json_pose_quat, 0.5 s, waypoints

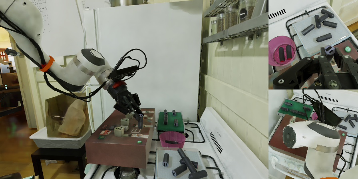R 521 14 194, 41 -58 -71, -86 -51 -8, 20. Camera 278 -530 420, 38 90 -20, 92 -39 -4
{"arm": {"position": [0.521, 0.014, 0.194], "rotation": [0.157, 0.797, -0.469, 0.347], "gripper": 0.020}}

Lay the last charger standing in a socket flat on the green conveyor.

{"arm": {"position": [0.636, 0.071, 0.174], "rotation": [-0.082, 0.718, -0.657, 0.216], "gripper": 0.001}}
